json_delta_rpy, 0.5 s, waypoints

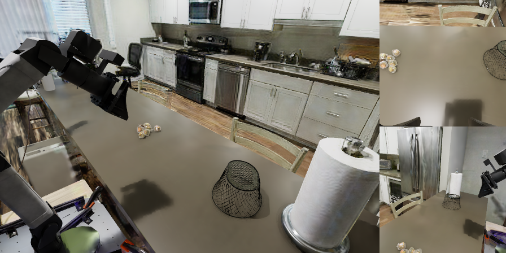R 288 32 308, 75 3 -66, 4 -100 1, 72. Camera 74 -534 578, 59 65 -48, 75 -66 3

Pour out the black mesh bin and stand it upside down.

{"done": true}
